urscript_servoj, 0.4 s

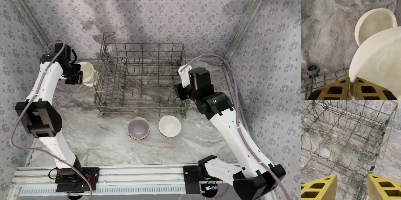R joints 22 66 71 -43 3 -4, 319 -184 290, 75 25 -61, 37 -92 8, 34. L joints 2 111 107 -66 5 -84, 445 313 181, 34 -6 -94, 94 -5 34, 3. Camera -119 -48 902, 51 0 -86, -2 -100 -1
servoj([0.3890, 1.1467, 1.2386, -0.7443, 0.0567, -0.0646]) # right
rq_move(161) # right
servoj([0.0281, 1.9382, 1.8714, -1.1508, 0.0847, -1.4657]) # left
rq_move(246) # left

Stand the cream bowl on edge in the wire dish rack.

servoj([0.4427, 1.1622, 1.3087, -0.7916, 0.0905, -0.1314]) # right
rq_move(163) # right
servoj([0.0514, 1.6518, 1.7497, -1.0238, 0.0975, -1.3321]) # left
rq_move(255) # left
